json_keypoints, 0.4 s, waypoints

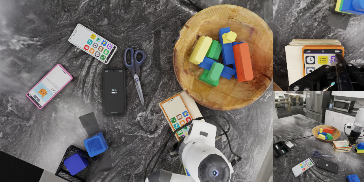R 371 8 82, 0 1 -100, -67 74 0, 0. Camera 499 204 972, -1 -1 -100, 25 -97 0
{"arm": {"points": [371.0, 6.9, 202.0, 377.6, 0.1, 82.0, 364.3, 15.0, 82.1]}}

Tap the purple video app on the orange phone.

{"arm": {"points": [376.3, 6.2, 200.6, 382.4, -0.7, 80.5, 369.0, 14.2, 80.6]}}
